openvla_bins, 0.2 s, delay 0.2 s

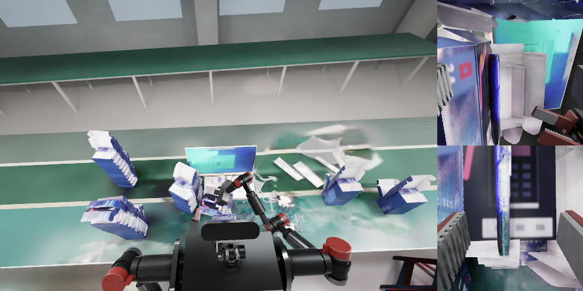R -5 347 1174, -38 51 78, 27 -74 61, 49. L -131 440 1162, 12 -75 65, -2 -66 -75, 69. Camera 1356, -3 -66 -75

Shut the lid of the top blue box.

done
